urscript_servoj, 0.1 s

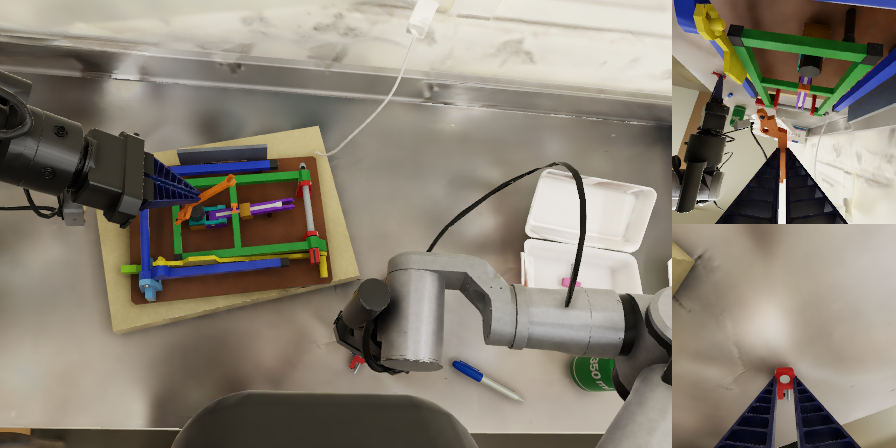R joints -66 -60 78 -127 -68 75 23, 226 -152 19, -1 0 -100, -48 -88 1, 18. L joints -43 53 -20 -83 110 80 -34, 412 109 180, -1 -79 -62, 97 14 -19, 8. Camera 142 10 878, 32 -13 -94, 1 -99 14
servoj([-1.1574, -1.0502, 1.3677, -2.2153, -1.1915, 1.3157, 0.3996]) # right
rq_move(211) # right
servoj([-0.7563, 0.9253, -0.3467, -1.4440, 1.9182, 1.3973, -0.6006]) # left
rq_move(236) # left

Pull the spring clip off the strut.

servoj([-1.1534, -1.0441, 1.3710, -2.2054, -1.1851, 1.3104, 0.3956]) # right
rq_move(255) # right
servoj([-0.7746, 0.9052, -0.3536, -1.4153, 1.9208, 1.3949, -0.6031]) # left
rq_move(255) # left
